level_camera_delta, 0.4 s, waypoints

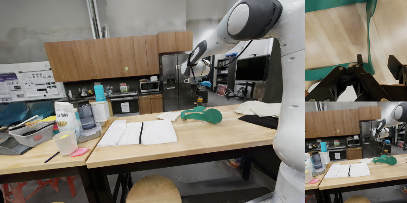R 307 264 811, 0 100 -1, -36 -1 -93, 46. Camera 411, -2 25 97, 100 9 0

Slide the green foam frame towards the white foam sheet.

R510602503501494501500
